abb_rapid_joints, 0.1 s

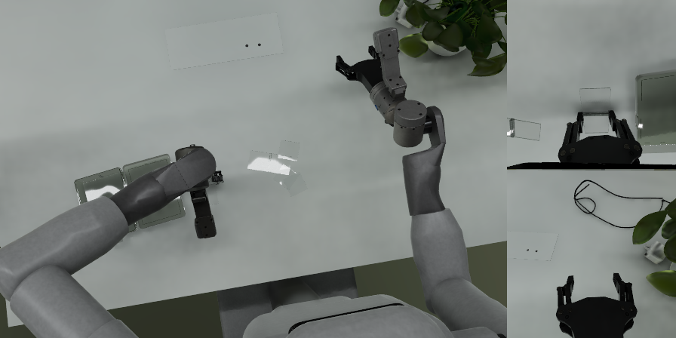R joints 8 7 -2 -86 4 40 8, 574 -217 114, 81 13 -58, 14 -99 -2, 72. L joints -71 42 112 -94 36 -24 -54, 348 178 20, -1 0 -100, 0 100 0, 46. Camera 220 83 1131, 13 -2 -99, -16 -99 0
T_ROB_R: MoveAbsJ [7.8,7.2,-1.9,-85.9,4.2,39.8,7.9], vmax, fine, tool0;
T_ROB_R: g_MoveTo 72.4;
T_ROB_L: MoveAbsJ [-71.0,41.8,112.1,-93.6,35.9,-24.3,-54.3], vmax, fine, tool0;
T_ROB_L: g_MoveTo 46.3;

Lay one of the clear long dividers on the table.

T_ROB_L: MoveAbsJ [-71.2,41.9,112.1,-94.0,36.0,-24.1,-54.4], vmax, fine, tool0;
T_ROB_L: g_MoveTo 57.8;
